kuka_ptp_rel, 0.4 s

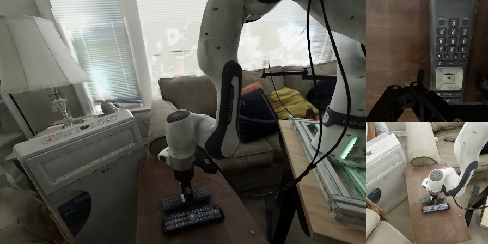R joints 14 51 8 -118 -31 169 14, 472 234 26, 0 0 -100, -59 80 0, 65. Camera 289 581 529, 40 -81 -42, -91 -40 -8

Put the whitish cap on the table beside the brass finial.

PTP_REL {A1 -0.73, A2 -10.04, A3 2.52, A4 -11.37, A5 -5.57, A6 0.91, A7 -9.13}
GRIP(64.7)
